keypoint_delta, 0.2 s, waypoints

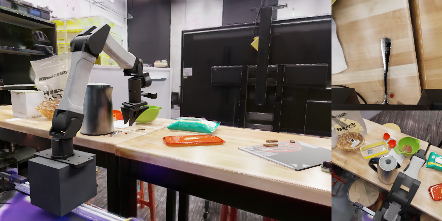R -166 201 999, -1 98 18, 76 12 -64, 32. Camera 252, 0 14 99, 100 -2 0

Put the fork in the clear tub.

R498528510496502497504501491
